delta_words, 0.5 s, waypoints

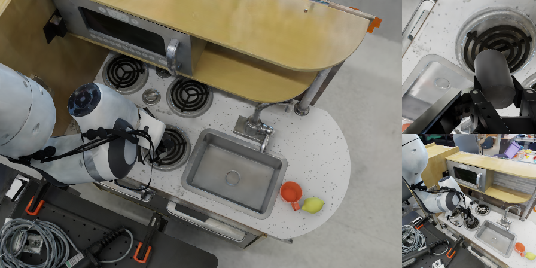R -97 991 335, 31 95 8, -29 2 96, 37. Camera 1081, 0 94 34, 100 0 0

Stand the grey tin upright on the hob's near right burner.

R right 1 down 24 away 13 tipaway 1 ccw 2 tipright 1 close 37
